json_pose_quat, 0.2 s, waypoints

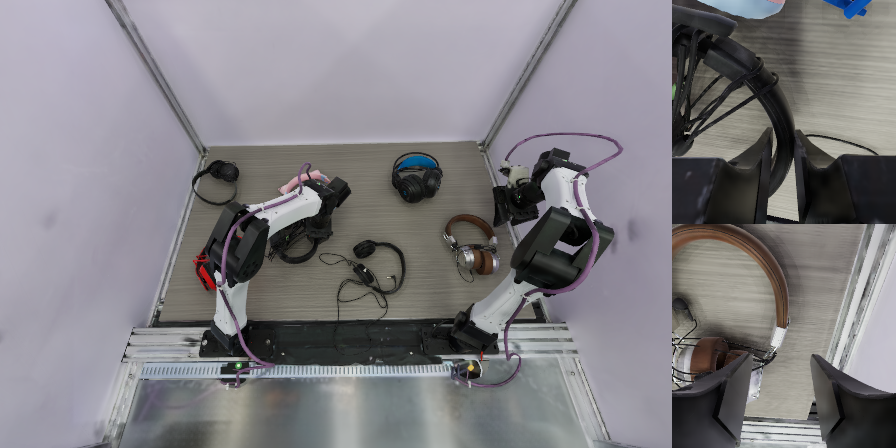R 318 -478 114, 26 3 -97, 8 -100 -1, 50. L 304 92 44, 22 17 -96, 3 -98 -17, 15. Camera -117 14 855, 51 2 -86, -1 -100 -2
{"right": {"position": [0.318, -0.478, 0.114], "rotation": [0.011, -0.991, -0.036, -0.132], "gripper": 0.050}, "left": {"position": [0.304, 0.092, 0.044], "rotation": [0.087, -0.990, -0.005, -0.110], "gripper": 0.015}}

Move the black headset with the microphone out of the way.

{"right": {"gripper": 0.049}, "left": {"position": [0.311, 0.102, 0.043], "rotation": [0.107, -0.987, -0.017, -0.123], "gripper": 0.000}}
